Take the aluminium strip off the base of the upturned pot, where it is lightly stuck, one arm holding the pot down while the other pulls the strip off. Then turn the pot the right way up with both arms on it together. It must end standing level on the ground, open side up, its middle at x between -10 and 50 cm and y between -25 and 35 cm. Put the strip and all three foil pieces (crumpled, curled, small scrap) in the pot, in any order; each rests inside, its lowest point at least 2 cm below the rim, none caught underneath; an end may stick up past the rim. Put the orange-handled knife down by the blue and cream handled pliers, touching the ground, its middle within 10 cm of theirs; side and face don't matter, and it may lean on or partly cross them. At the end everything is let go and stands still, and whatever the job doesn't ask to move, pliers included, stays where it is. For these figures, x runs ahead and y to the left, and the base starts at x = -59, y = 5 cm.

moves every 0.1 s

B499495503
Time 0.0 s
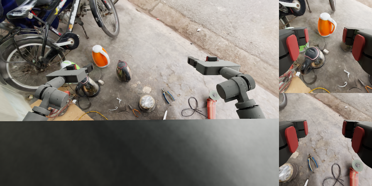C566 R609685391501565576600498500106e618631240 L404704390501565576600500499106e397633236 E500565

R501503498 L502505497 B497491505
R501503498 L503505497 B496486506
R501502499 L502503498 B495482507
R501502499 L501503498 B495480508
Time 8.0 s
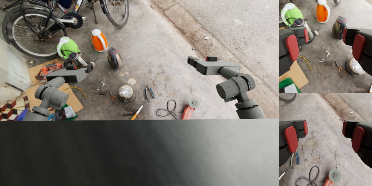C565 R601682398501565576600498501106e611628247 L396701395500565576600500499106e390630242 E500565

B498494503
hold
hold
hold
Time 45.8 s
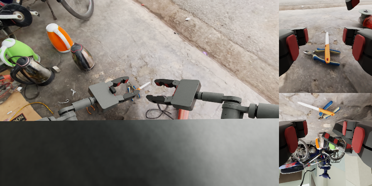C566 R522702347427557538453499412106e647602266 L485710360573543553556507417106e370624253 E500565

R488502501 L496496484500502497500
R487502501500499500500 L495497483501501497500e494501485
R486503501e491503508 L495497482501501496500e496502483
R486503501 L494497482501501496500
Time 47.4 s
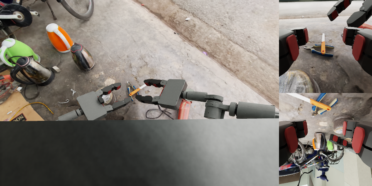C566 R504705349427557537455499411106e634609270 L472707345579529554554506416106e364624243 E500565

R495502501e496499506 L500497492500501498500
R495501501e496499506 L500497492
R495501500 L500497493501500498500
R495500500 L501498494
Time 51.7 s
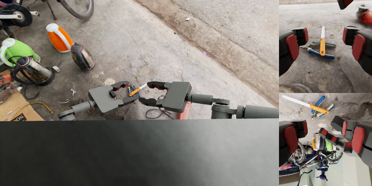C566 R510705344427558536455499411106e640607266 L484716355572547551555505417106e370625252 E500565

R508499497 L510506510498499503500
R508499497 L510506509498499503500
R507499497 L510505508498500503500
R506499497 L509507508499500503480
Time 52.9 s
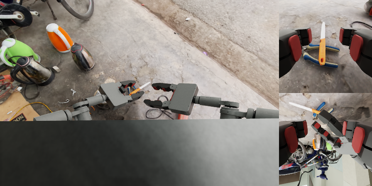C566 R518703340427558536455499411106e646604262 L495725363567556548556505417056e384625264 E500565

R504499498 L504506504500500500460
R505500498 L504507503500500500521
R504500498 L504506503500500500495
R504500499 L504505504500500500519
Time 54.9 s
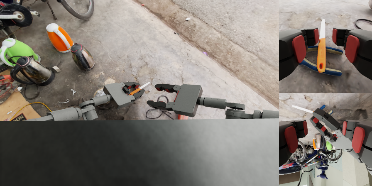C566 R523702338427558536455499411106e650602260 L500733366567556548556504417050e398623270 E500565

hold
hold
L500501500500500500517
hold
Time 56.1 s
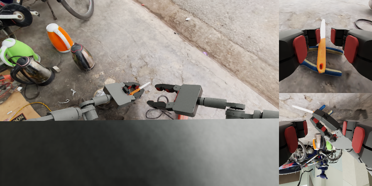C566 R523702338427558536455499411106e650602260 L500733366567556548556504417043e398623270 E500565

L500500500500500500509
L500500501500500500508
hold
L500500500500500500516
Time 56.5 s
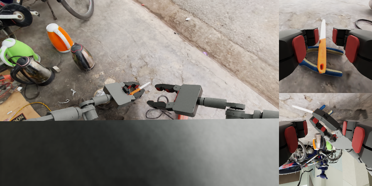C566 R523702338427558536455499411106e650602260 L500733366567556548556504417050e398623271 E500565

hold
hold
L500501500500500500522
hold
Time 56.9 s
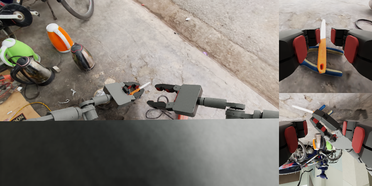C566 R523702338427558536455499411106e650602260 L500733366567556548556504417039e398623271 E500565

L500500500500500500509
L500500500500500500515
hold
L500500500500500500512
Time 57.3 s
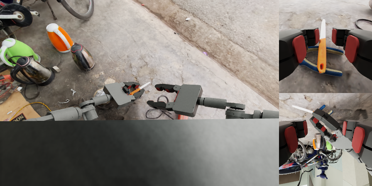C566 R523702338427558536455499411106e650602260 L500733366567556548556504417049e398623271 E500565

L500500500500500500505
hold
L500500500500500500519
hold
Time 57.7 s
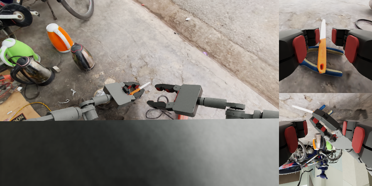C566 R523702338427558536455499411106e650602260 L500733366567556548556505417039e398623271 E500565

hold
L500501500500500500518
hold
L500499500500500500511
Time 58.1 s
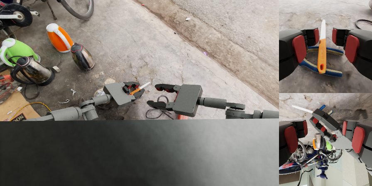C566 R523702338427558536455499411106e650602260 L500733366567556548556505417050e398623271 E500565

L499500500
hold
L500501500500500500518
hold
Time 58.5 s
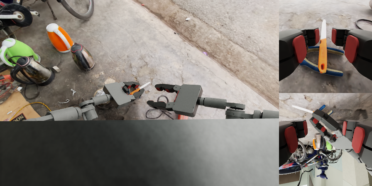C566 R523702338427558536455499411106e650602260 L500733367567556548556505417041e398623271 E500565

hold
L500500500500500500516
hold
L500501500500500500512
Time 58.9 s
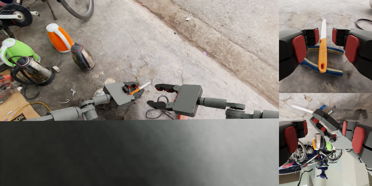C566 R523702338427558536455499411106e650602260 L500733366567556548556505417050e398623271 E500565

hold
hold
L500500500500500500516
hold
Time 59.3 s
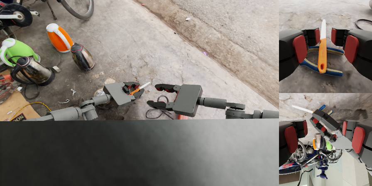C566 R523702338427558536455499411106e650602260 L500733366567556548556505417040e398623271 E500565

L500501500500500500506
L500500500500500500516
hold
L500501500500500500511
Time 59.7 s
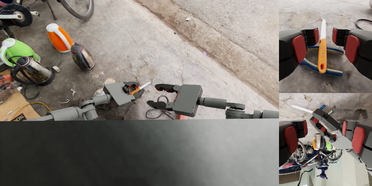C566 R523702338427558536455499411106e650602260 L500733366567556548556505417050e398623271 E500565

hold
hold
L500500500500500500516
hold
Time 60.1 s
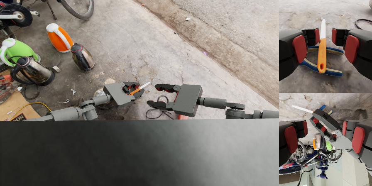C566 R523702338427558536455499411106e650602260 L500733366567556548556504417038e398623271 E500565

hold
L500501500500500500519
hold
L500500500500500500509
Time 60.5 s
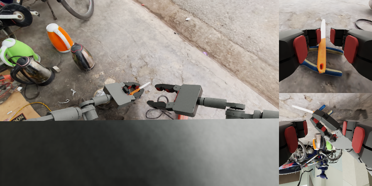C566 R523702338427558536455499411106e650602260 L500733366567556548556504417044e398623271 E500565

L500500500500500500513
hold
L500500500500500500519
hold
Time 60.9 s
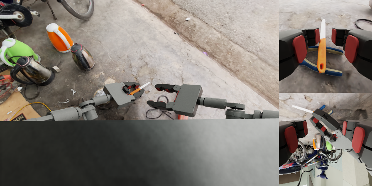C566 R523702338427558536455499411106e650602260 L500733366567556548556504417040e398623271 E500565

hold
L500501500500500500517
L500501502
L500501503500500500511
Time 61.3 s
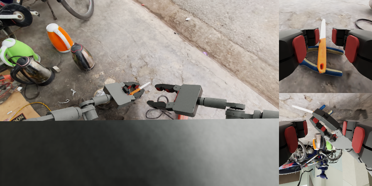C566 R523702338427558536455499411106e650602260 L500734366567556548556504417050e399622271 E500565

L500501503500500500506
L500501503
L500502504500500500517
L500502504
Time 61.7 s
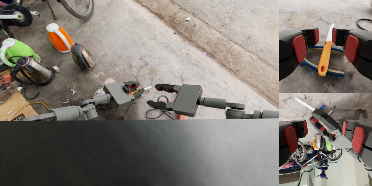C566 R523702338427558536455499411106e650602260 L500734368567556548556504417039e401621273 E500565

L500501503
L500502502500500500519
L500503501
L501503501500500500508
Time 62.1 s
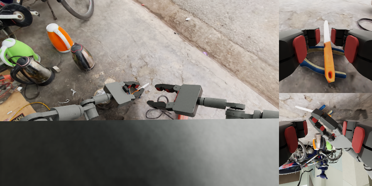C566 R523702338427558536455499411106e650602260 L500735368567556548556504417047e404620275 E500565

L500503500500500500510
L500503500
L501503500500500500509
L501501501500500500512
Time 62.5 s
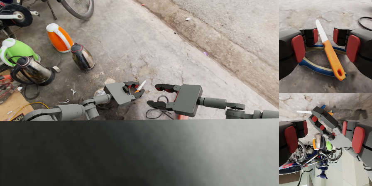C566 R523702338427558536455499411106e650602260 L500736368567557548556504417048e408618278 E500565

L500501501
L500503500500500500505
L500502500500500500516
hold
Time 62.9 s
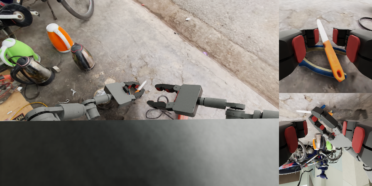C566 R523702338427558536455499411106e650602260 L500737368567557548556504417048e410616279 E500565

Le497504500
L500501500500500499518e496504499
Le496504499
L499502500
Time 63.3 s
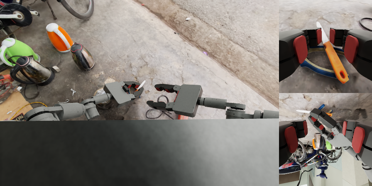C566 R530702338426557535457499410106e658603262 L507737370567556549557504418041e417618279 E500565

L500500500500500500513
hold
hold
L500500500500500500512
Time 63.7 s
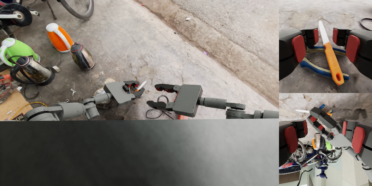C566 R530703338426557535457499410106e658603262 L507737370567556549557504418051e417618279 E500565

hold
hold
L500500500500500500512
L500500500500500500505e503498502
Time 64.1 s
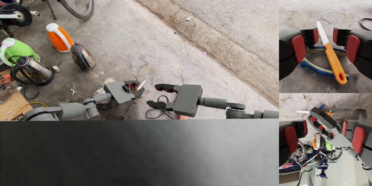C566 R530703338426557535457499410106e659603262 L506737370567556549557504418046e416618279 E500565

Le503498502
L502501499500501500508
L500501500500500500514
hold
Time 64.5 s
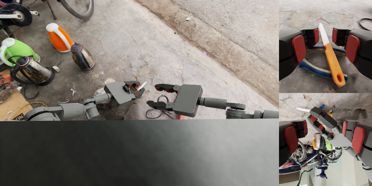C566 R530703338426557535457499410106e659603262 L507737370567556549557504418039e417618279 E500565

L500501499500500500505
L501500500500500500519
hold
hold
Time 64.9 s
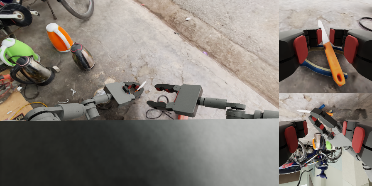C566 R530703338426557535457499410106e659603262 L507737369567556549557504418042e418618279 E500565

L500500500500500500516
hold
hold
L500501500500500500514
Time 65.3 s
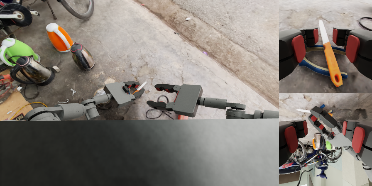C566 R530703338426557535457499410106e659603262 L507737369567556549557504418051e418618279 E500565

hold
hold
L500500500500500500511
L500500500500500500506
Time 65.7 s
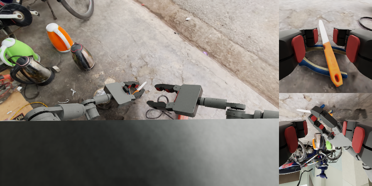C566 R530703338426557535457499410106e659603262 L507738369567556549557504418045e418618279 E500565

hold
L500501499500500500510
L500500500500500500509
hold
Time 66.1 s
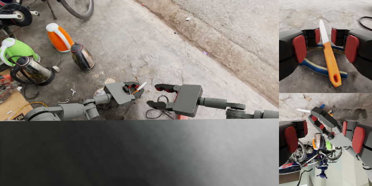C566 R530703338426557535457499410106e659603262 L507738369567556549557504418039e418618279 E500565

L500501500500500500506
L500501500500500500514
hold
hold
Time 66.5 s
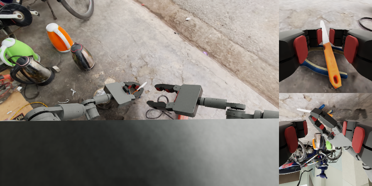C566 R530703338426557535457499410106e659603262 L507737369567556549557504418040e418618279 E500565

L501500500500500500519
hold
hold
L500500500500500500513
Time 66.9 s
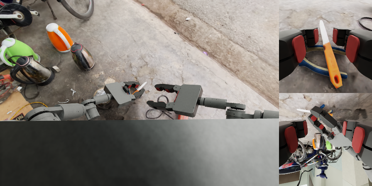C566 R530703338426557535457499410106e659603262 L507737369567556549557504418052e418618279 E500565

hold
hold
L500500500500500500514
hold
